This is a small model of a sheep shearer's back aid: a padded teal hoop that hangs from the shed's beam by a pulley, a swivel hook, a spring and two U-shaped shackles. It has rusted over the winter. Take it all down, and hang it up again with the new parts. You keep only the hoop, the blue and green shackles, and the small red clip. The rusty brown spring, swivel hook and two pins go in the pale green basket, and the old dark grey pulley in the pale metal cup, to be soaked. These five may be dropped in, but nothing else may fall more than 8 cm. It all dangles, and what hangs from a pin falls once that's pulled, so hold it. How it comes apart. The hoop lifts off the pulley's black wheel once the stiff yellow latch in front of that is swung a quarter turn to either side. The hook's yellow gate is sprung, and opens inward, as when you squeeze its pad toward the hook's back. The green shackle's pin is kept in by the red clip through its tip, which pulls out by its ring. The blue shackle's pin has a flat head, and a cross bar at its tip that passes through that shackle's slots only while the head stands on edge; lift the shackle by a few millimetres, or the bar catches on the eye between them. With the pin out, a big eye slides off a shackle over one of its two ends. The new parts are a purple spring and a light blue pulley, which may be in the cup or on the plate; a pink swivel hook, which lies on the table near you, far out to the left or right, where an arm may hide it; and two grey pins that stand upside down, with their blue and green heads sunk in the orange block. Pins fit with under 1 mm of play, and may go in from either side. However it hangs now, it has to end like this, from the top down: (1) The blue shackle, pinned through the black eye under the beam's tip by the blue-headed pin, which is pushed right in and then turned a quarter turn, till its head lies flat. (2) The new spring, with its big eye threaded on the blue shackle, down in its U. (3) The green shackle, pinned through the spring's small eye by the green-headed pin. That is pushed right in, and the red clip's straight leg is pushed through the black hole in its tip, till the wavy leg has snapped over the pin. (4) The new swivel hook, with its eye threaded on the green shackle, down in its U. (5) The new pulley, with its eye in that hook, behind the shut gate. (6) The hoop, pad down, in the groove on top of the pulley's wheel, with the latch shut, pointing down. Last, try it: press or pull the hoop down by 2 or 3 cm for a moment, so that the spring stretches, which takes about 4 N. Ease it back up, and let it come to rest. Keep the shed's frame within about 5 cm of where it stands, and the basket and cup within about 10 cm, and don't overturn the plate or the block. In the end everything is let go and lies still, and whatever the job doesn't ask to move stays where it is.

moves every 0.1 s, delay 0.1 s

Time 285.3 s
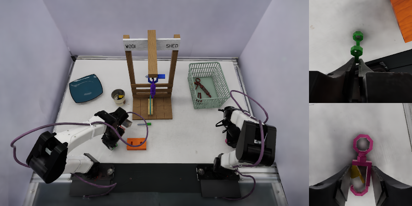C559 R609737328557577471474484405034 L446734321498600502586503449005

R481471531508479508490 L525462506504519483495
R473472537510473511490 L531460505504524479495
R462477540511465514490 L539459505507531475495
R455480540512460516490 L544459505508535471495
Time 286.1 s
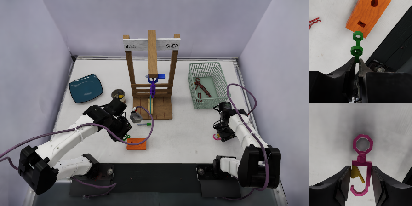C559 R587730338533594508539495408034 L464714327540591507548486413005

R435482536521455520490 L549452507519535471495
R432482533522455520490 L546452506518532473495
R430479530524455521490 L541457505515525477495
R428475529526456522490 L536460504513521480495
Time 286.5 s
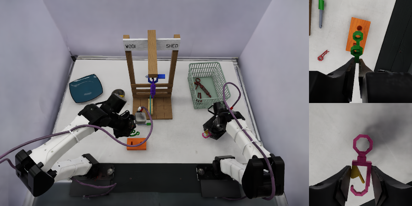C559 R570728342504596527572516433034 L475704328559580505520492402005

R427470527528456522490 L529467503510515484495
R427465525530457522490 L525472502507511488495
R427461521533457522490 L520478502505507490495
R428457519535457523490 L518481502504505492495
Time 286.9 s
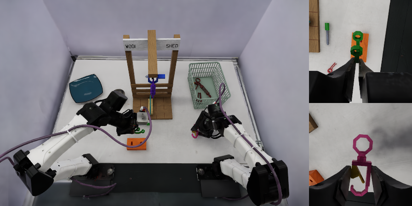C559 R554725343477590536586536465034 L480699329565576504511496401005

R431454515537457522490 L514483502503504492495
R433449513538458522490 L513484503503504492495
R436447509541458522490 L512485503503503493495
R438444505542459522490 L511486503503503493495
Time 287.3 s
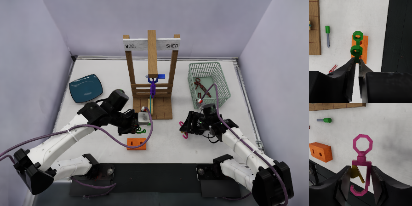C559 R536719342443573538582556514034 L481699328566575504509497400005

R442443501545460521490 L511485503503503493495
R444441498546460521490 L511485503503503493495
R449441496549461521490 L510487503502503493495
R452441493550463521490 L508491501501502495495
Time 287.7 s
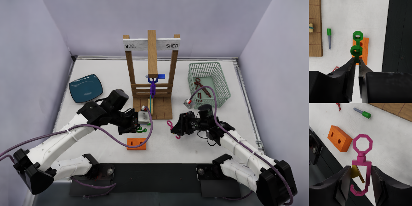C559 R523711339421553531560556558034 L483696329568573504508499400005

R457443490550465521490 L504496500501502497495
R459444487551466521490
R464446487549469521490
R467448486546471520490
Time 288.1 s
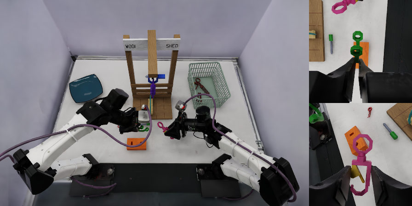C559 R514704334407533518530536589034 L484695329571571503506499400005

R472453488540476518490
R476458489536480517490
R481463491529485515490
R485467493524489513490
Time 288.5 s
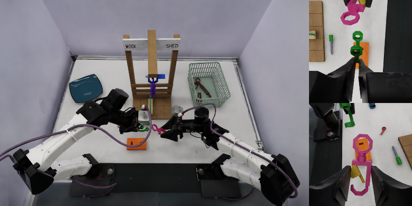C559 R509699330403522507510515598034 L484695329571571503505499400005

R488470496518492511490
R489473498514495510490
R490475499511496509490
R491476500510497509490
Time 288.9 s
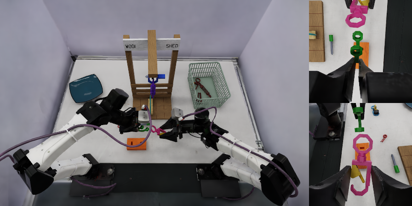C559 R508698329402518503504506600034 L484695329571571503505499400005

R491476500509497509490
R491476500509497508490
R492478500508498508490
R494481501507499506490
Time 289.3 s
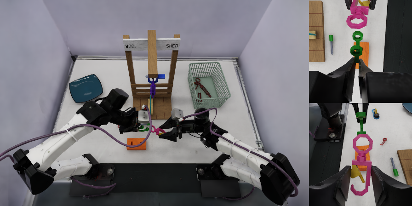C559 R507696328401515501501502600034 L484695329571571503505499400005

R496483503505500505490
R498487503504500504490
R498490503502500503490
R499492502
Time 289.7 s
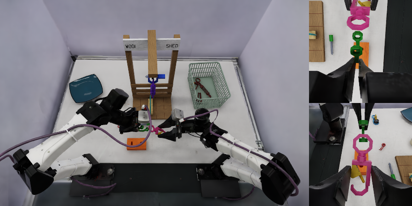C559 R506693328401512501500498600034 L484695329571571503505499400005

R499494502
R500497502
R500498502
hold
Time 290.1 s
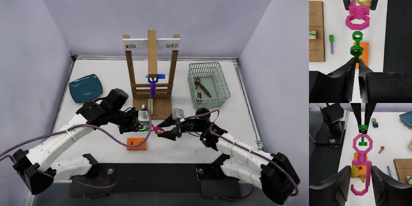C559 R506691329401510500500497600034 L484695329571571503505499400005

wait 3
L500500500
L501499500
L502497500
L504495500
L505493499
L506492499
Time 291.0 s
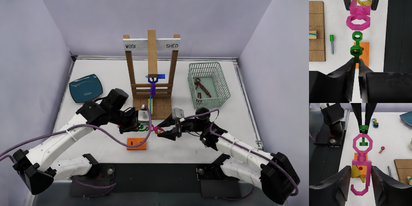C559 R506692329401510500500498600034 L484694329571570504505500400005

L506494498
L506496499
L507496498
L508494499
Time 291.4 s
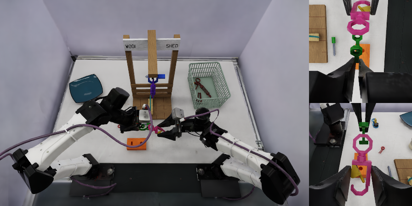C559 R506692329401510500500498600034 L486692329571570504505501400005

L509493499
L509493499
L509493498
L509493498
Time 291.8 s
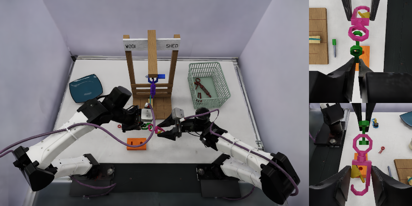C559 R506692329401510500500498600034 L488690329571570504505501400005

L508492499
L508491499
L507491500
L507491500
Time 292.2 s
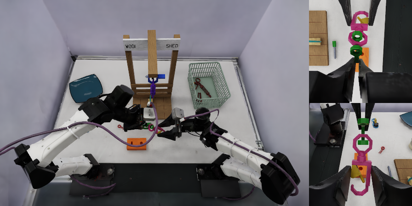C559 R506692329401510500500498600034 L490687329571570504504501400005

L506494500
L505497499
L503499498
L503499499
